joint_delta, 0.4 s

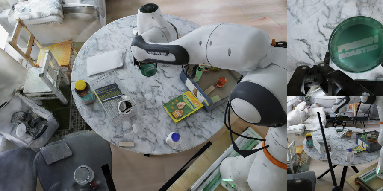R joints 9 20 -10 -103 5 123 25, 638 0 190, -3 1 -100, 48 88 -1, 82. Camera 220 382 971, 35 -29 -89, -64 -76 0

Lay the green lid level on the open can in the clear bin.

R546502598505464482215460
